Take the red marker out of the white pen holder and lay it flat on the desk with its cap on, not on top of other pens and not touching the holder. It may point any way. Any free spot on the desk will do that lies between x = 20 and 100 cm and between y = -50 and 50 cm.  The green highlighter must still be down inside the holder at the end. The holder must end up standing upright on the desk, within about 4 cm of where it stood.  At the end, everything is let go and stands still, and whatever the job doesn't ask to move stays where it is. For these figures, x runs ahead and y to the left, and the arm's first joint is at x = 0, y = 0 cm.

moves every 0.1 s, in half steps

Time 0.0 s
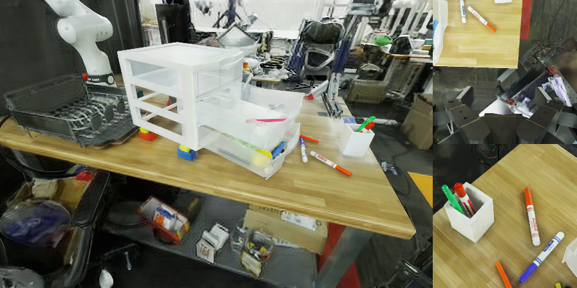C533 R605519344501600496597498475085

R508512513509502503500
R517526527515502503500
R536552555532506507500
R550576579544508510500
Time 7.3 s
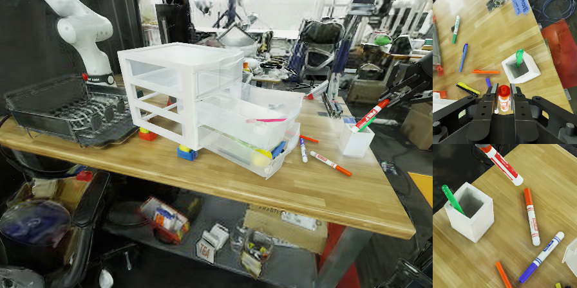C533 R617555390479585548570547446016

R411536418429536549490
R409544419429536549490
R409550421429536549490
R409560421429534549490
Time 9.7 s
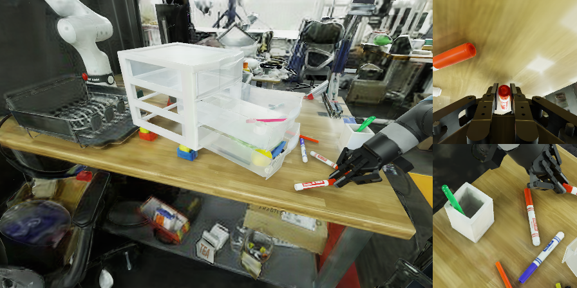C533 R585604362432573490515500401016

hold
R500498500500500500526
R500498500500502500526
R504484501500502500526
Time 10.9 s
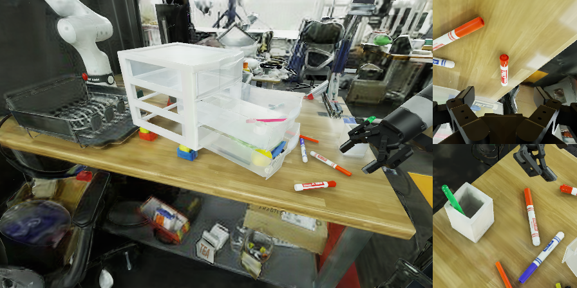C533 R590585362432572489515500401083

R517450505
R511472504
R507484505
R505492505
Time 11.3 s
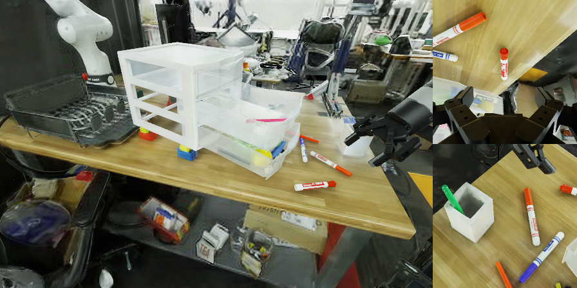C533 R591580362432572490515500401085

R505494505
R505496503
R503498504
hold
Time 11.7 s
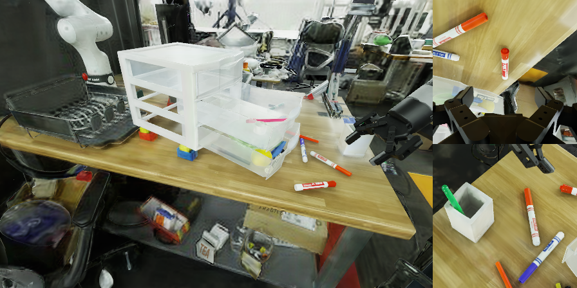C533 R591580362432573490515500401085

hold
hold
hold
hold
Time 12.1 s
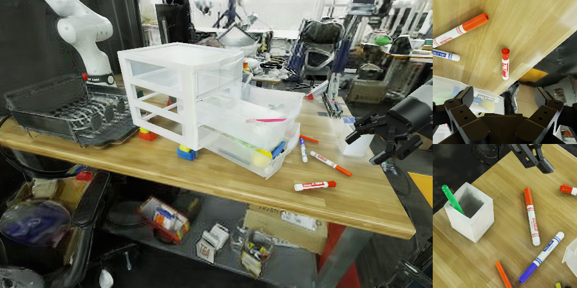C533 R592579363432573490515500401085

hold
hold
hold
hold
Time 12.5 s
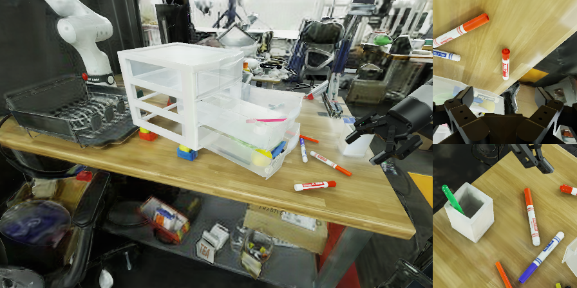C533 R592580363432573490515501401085

hold
hold
hold
hold
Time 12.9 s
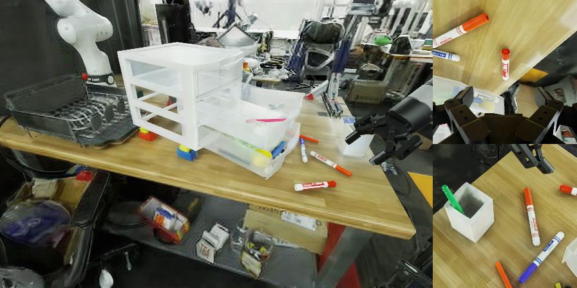C533 R592580363432573490515500401085

done
